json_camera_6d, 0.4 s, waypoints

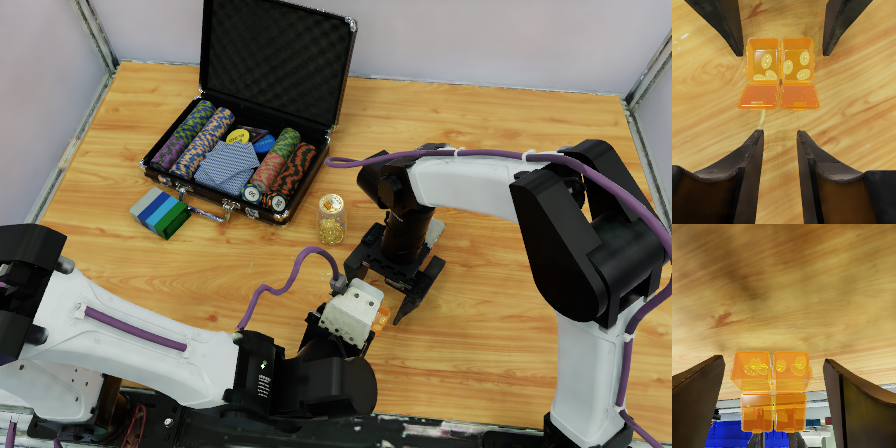R 66 123 760, -12 70 70, 84 44 -30, 73. L 15 171 689, 43 -29 85, 85 45 -28, 25. Camera 719, 0 -55 -84
{"right": {"position": [0.066, 0.123, 0.760], "rotation": [0.522, -0.558, 0.645, 0.845, 0.444, -0.299], "gripper": 0.073}, "left": {"position": [0.015, 0.171, 0.689], "rotation": [0.304, -0.845, -0.439, 0.848, 0.450, -0.279], "gripper": 0.025}}

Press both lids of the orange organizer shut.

{"right": {"position": [0.066, 0.123, 0.760], "rotation": [0.522, -0.559, 0.645, 0.845, 0.444, -0.298], "gripper": 0.064}, "left": {"position": [0.015, 0.171, 0.689], "rotation": [0.305, -0.845, -0.439, 0.848, 0.450, -0.279], "gripper": 0.024}}
